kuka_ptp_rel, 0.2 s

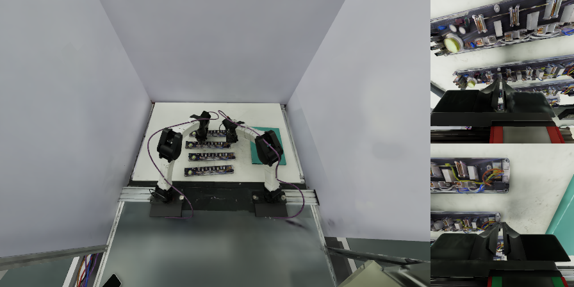R joints 31 118 85 -38 13 29, 380 -94 42, 39 0 -92, -1 -100 0, 6. L joints -28 125 98 -53 -3 -18, 378 109 46, 19 -2 -98, -16 -99 -1, 4. Camera -175 7 967, 50 1 -86, 0 -100 -1

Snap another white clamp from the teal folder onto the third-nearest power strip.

R: PTP_REL {A1 0.06, A2 0.14, A3 0.35, A4 -0.34, A5 0.03, A6 -0.05}
R: GRIP(0.0)
L: PTP_REL {A1 -0.18, A2 0.06, A3 0.10, A4 -0.22, A5 -0.36, A6 -0.12}
L: GRIP(4.3)
